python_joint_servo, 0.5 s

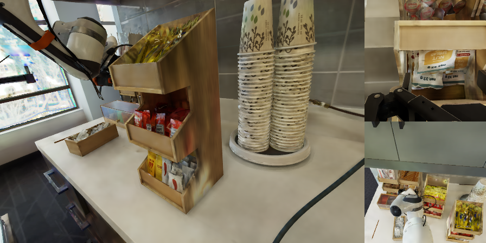R joints -23 6 36 -120 -94 166 98, 677 180 226, 81 -1 -58, 1 100 -1, 88. Camera 197 -513 324, 66 65 -37, 66 -74 -13
arm.servo_j([-0.399, 0.112, 0.634, -2.098, -1.638, 2.894, 1.714])
arm.gripper.move(0.088)

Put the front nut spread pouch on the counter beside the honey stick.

arm.servo_j([-0.375, 0.298, 0.637, -1.971, -1.777, 2.818, 1.783])
arm.gripper.move(0.089)
